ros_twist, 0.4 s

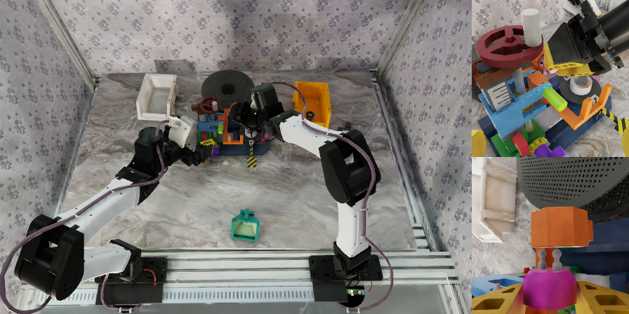R 458 2 126, 52 60 -60, -2 -70 -71, 28. L 338 110 200, 74 -60 -32, -63 -78 1, 80. Camera -161 -6 947, 49 1 -87, -1 -100 -1

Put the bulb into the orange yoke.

right_twist: {linear: {x: -0.001, y: -0.001, z: 0.001}, angular: {x: 0.00, y: 0.00, z: 0.00}}
right_gripper: {position: 0.015}
left_twist: {linear: {x: 0.000, y: 0.000, z: 0.000}, angular: {x: 0.00, y: 0.00, z: 0.00}}
left_gripper: {position: 0.080}
